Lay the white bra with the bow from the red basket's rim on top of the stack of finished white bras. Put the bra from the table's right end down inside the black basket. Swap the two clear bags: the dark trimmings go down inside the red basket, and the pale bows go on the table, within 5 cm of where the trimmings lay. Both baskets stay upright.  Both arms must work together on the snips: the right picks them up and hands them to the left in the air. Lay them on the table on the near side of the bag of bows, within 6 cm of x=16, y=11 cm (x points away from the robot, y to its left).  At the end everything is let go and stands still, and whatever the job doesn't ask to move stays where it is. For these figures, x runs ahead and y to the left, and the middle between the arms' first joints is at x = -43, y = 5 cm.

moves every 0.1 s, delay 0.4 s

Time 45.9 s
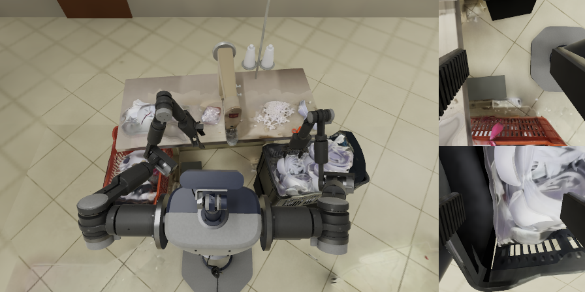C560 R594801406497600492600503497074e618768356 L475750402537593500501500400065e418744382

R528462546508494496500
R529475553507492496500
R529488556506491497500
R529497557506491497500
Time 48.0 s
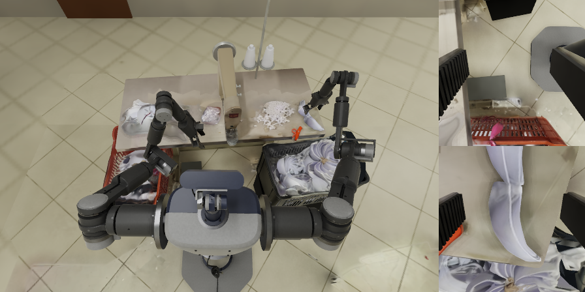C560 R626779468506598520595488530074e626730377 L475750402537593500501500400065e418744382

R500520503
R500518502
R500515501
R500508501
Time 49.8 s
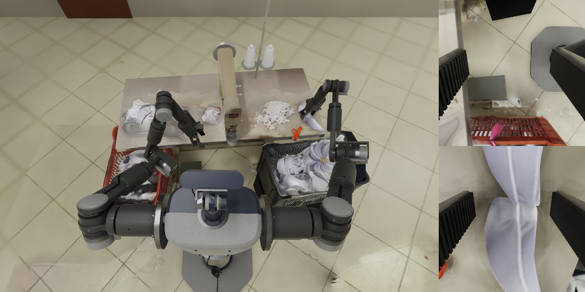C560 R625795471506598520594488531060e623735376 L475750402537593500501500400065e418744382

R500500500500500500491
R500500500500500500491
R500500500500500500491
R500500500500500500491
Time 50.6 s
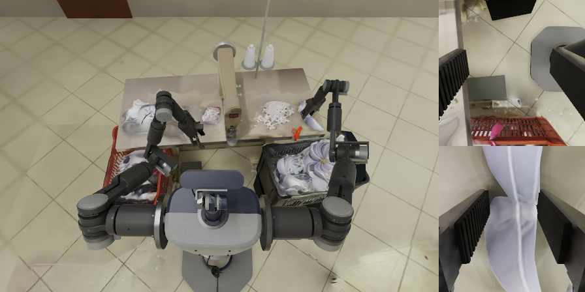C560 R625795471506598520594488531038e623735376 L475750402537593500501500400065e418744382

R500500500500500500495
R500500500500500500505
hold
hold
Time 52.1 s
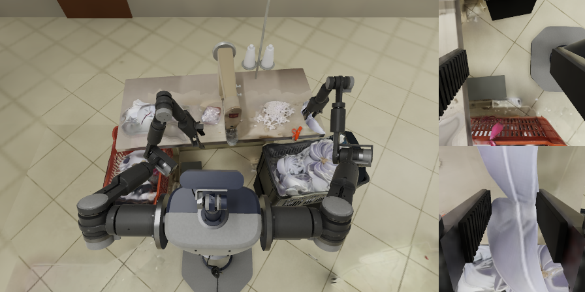C560 R621780456508598517599491508036e627738373 L475750402537593500501500400065e418744382

R491504444498525503500
R490508448493523503500
R491512452488521504500
R490526456486520503500
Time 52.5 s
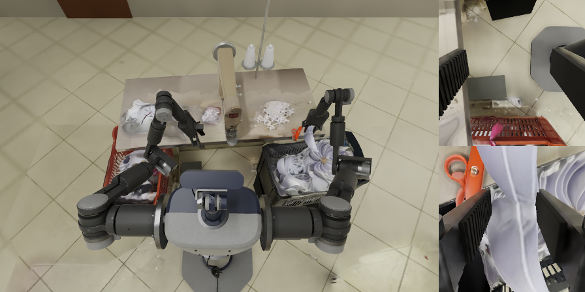C560 R617780432509599512595495469036e629750366 L475750402537593500501500400065e418744382

R491539459487519502500e497524480
R493555472492512502500e503529469
R499565484496505500500
R500568490500502499500
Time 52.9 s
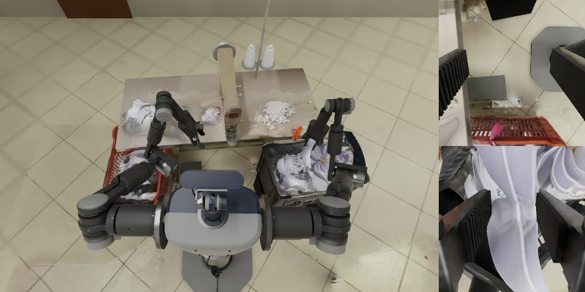C560 R613784410506600497579493439036e626758361 L475750402537593500501500400065e418744382

R500568494502500499500
R500558494503500499500
R500548494503500499500
R500540495503500500500
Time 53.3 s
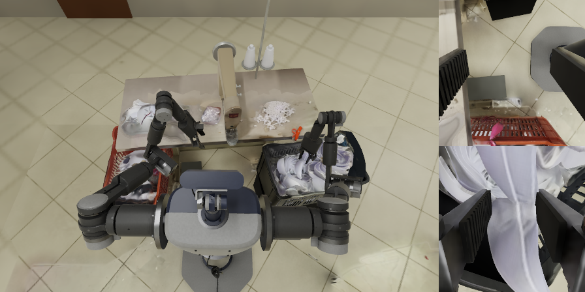C560 R610806402503599489568490428036e625770350 L475750402537593500501500400065e418744382

R500534496503500500500e505509477
R500528497502499499500e506506482
R501523497502499499500
R500512498
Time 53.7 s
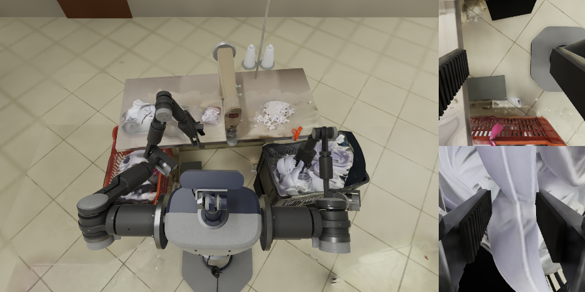C560 R611828401505600494568493427035e624779336 L475750402537593500501500400065e418744382

R500504497
hold
hold
hold
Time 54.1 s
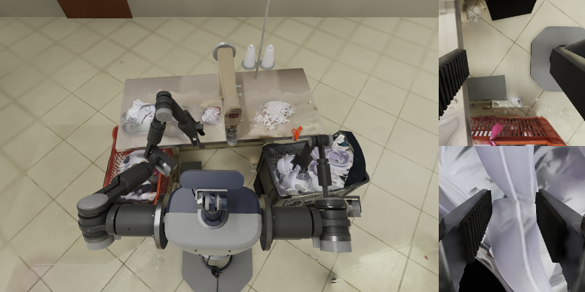C560 R610839401505600499569496428035e624782329 L475750402537593500501500400065e418744382

R500500500500500500527
R500500500500500500527
R500500500500500500521
R500500500500500500506
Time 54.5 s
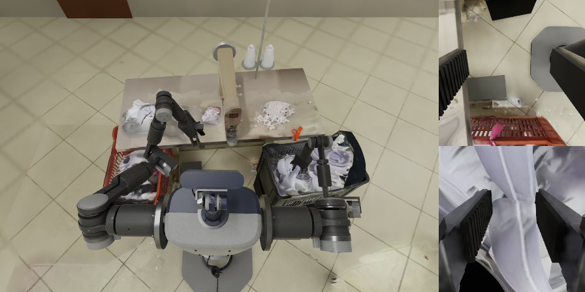C560 R610839401505600499569496428035e624782329 L475750402537593500501500400065e418744382

hold
hold
hold
hold
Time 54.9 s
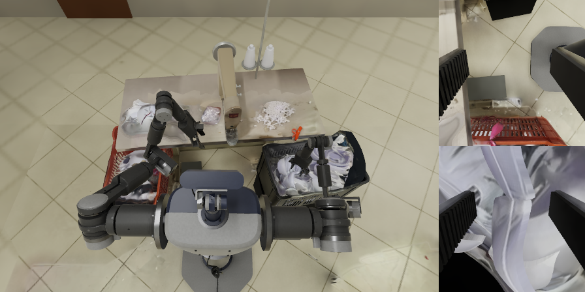C560 R610839401505600499569496428059e624782329 L475750402537593500501500400065e418744382

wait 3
R500490500498500500500
R500481500497500500500
R500466502496500501500
R500456502495500501500
R500449507497500502500
R500447508498499503500
R501442509499498503500
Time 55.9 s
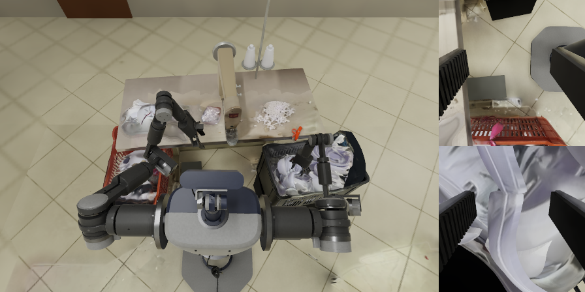C560 R610834399505600494569493428059e625780332 L475750402537593500501500400065e418744382

R500438509500497503500e511469532
R500437514503496503500e512466530
R503438517505496503500
R502447532505496503500
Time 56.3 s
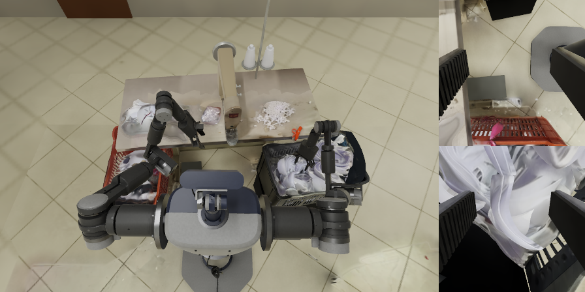C560 R610814399502599488570490429059e626772345 L475750402537593500501500400065e418744382

R502456545505495503500
R501474555501495503500
R502489560498495503500
R500497561496495503500e484453534
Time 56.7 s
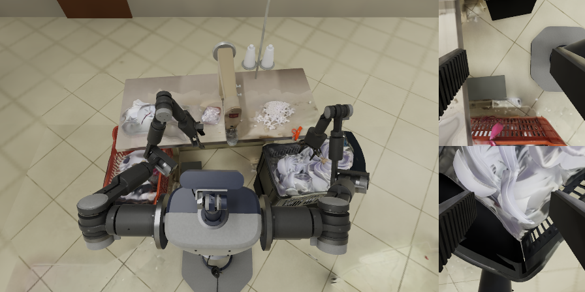C560 R610790405497600491574496433059e630759357 L475750402537593500501500400065e418744382

R500500561496496503500
R499500553497496502500
R498499547498497502500
R497498533498498502500
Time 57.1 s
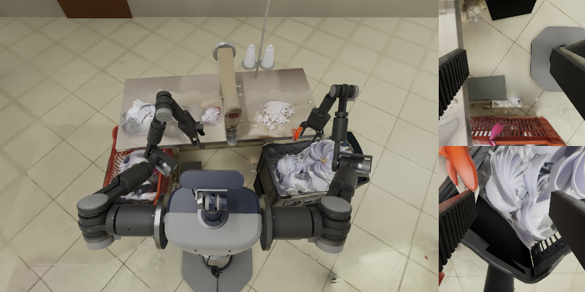C560 R613782428493599491579500439059e627743370 L475750402537593500501500400065e418744382

R495495521
R497496510
R496496503
hold
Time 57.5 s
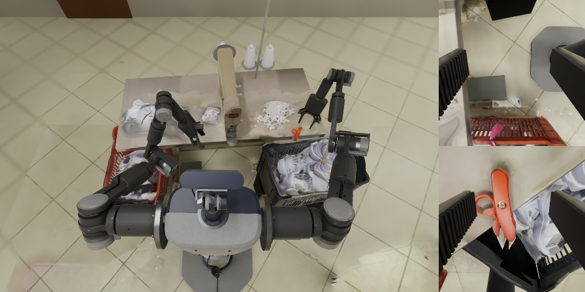C560 R614784449491599487582500443059e618722382 L475750402537593500501500400065e418744382

hold
hold
hold
R498508499500497500495
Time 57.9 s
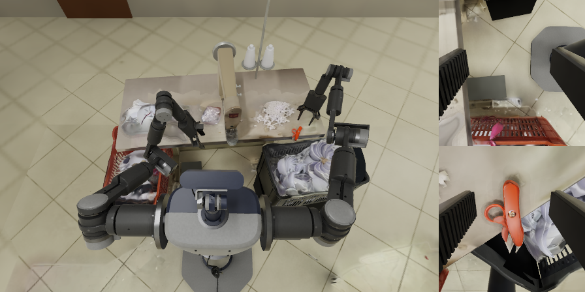C560 R614783453491599485583499444059e613712386 L475750402537593500501500400065e418744382

R497515498500495500495
R497518497499496500495
R497519497499497500491
R497516497500499500491
R499515497500500500491
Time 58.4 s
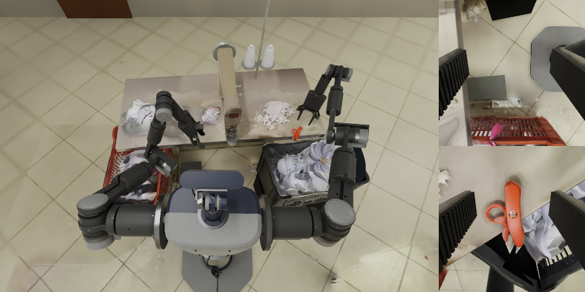C560 R613784453491599486584500446058e613713386 L475750402537593500501500400065e418744382

R500514497500499500491
R499513498500500500491
R500508499500500500492
R500502499
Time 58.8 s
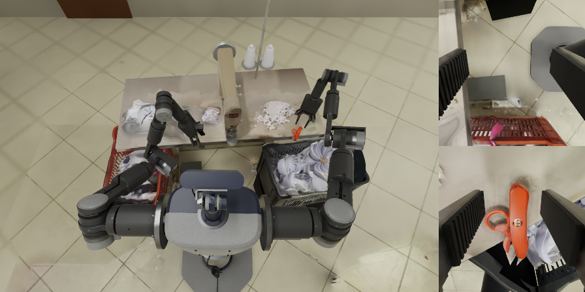C560 R611791452491598485586500449046e612718385 L475750402537593500501500400065e418744382

hold
hold
hold
R500500500500500500492
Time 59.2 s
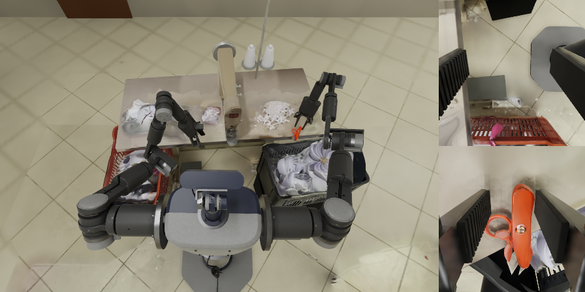C560 R611794452491599486586500449037e613721385 L475750402537593500501500400065e418744382

R500499500500500500492
R501499499500500500483
R501499500500500500483
R500500500500500500484
R500500500500500500488
R500501500500500500493
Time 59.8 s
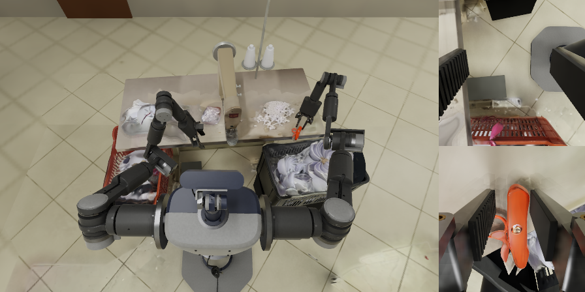C560 R612794452491599486586500449027e613721384 L475750402537593500501500400065e418744382

R500501499500500500493
R500490498500500500493
R500480496
R496470493500503500490
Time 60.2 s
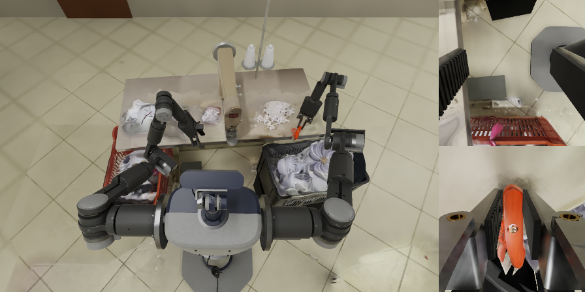C560 R612794452491599486586500449017e613721384 L475750402537593500501500400065e418744382

R492466490500505500490
R482472483500511500490
R472479478500517500490
R464489472500520501490
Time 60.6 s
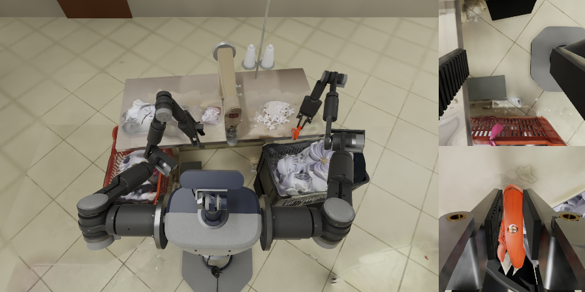C560 R610789450491598485586500449017e614722384 L475750402537593500501500400065e418744382

R458494469500523502490
R455497467499524502490
R453496467499524502490
R452495466500524502490
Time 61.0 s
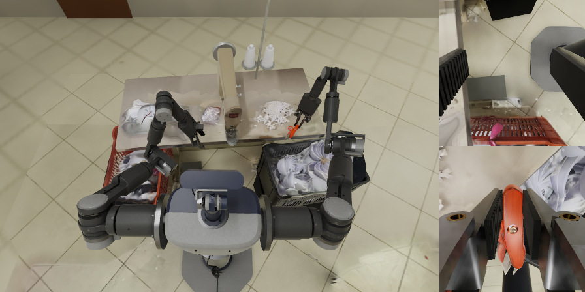C560 R601778442488598486573499432017e615729382 L475750402537593500501500400065e418744382

R452495467500524503490
R448494466500522503490
R444492465500520503490
R441491466498514503490
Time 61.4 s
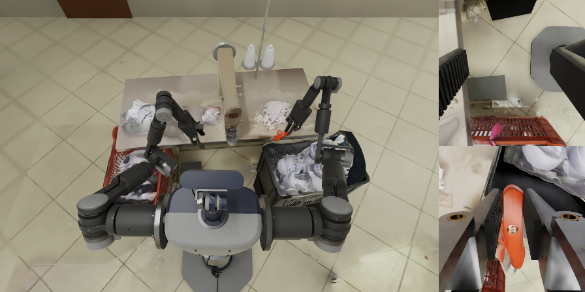C560 R583775429482598491542499409017e607745378 L475750402537593500501500400065e418744382

R440490468496509503490
R438489470496504503490e458500497
R437488472496500503490e462496497
R438491478499499501490
